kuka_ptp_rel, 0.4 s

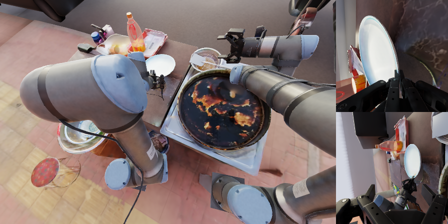R joints -85 -112 -105 1 150 59, 627 -99 331, 33 89 -30, -15 -27 -95, 88. L joints -72 -111 -106 -186 280 -81, 615 261 76, 73 5 -68, -68 -5 -73, 4. Camera 76 -1 759, 39 16 -91, 19 -98 -10

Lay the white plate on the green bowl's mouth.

L: PTP_REL {A1 0.04, A2 1.48, A3 0.88, A4 -2.37, A5 0.03, A6 0.03}
L: GRIP(0.0)
